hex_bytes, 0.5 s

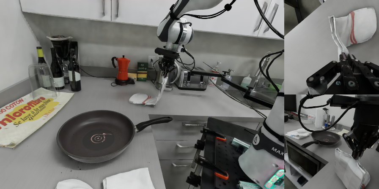R 170 263 904, -9 99 5, -84 -10 53, 9. Camera 463, 4 41 91, 100 -9 0

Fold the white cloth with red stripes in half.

824AEF95F9238037D8FEF
